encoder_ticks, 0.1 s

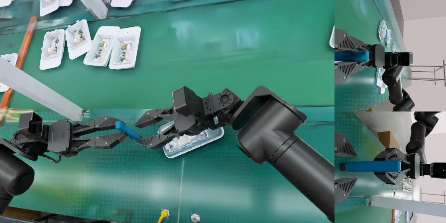R joints -22 -37 46 -104 -27 8 59, 321 89 111, -23 94 -27, 97 23 0, 41. L joints 27 49 8 -125 36 5 -55, 312 117 172, 24 -95 -20, -97 -24 -1, 20. Camera 156 -204 712, 33 33 -88, 11 -94 -32
1799,1633,2568,863,1739,2140,2725,41,2357,2608,2141,625,2459,2101,1420,20

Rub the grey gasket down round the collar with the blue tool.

1798,1638,2573,859,1743,2146,2720,40,2357,2608,2141,625,2459,2101,1420,0
